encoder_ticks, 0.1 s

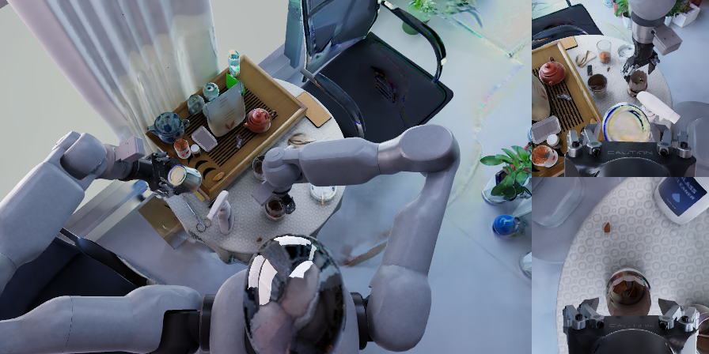R joints 39 69 -90 105 22 -34 -55, 361 -17 86, 0 0 -100, 74 67 0, 84. L joints 57 36 -19 -116 -75 9 53, 354 235 332, 14 -56 -82, -97 -24 0, 70. Camera -10 46 1311, 35 -2 -94, -1 -100 2
2492,2836,1025,3241,2297,1660,1421,84,2699,2459,1837,723,1197,2147,2646,70

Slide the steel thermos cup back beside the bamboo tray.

2495,2836,1026,3243,2297,1660,1420,84,2699,2459,1837,723,1197,2147,2646,50
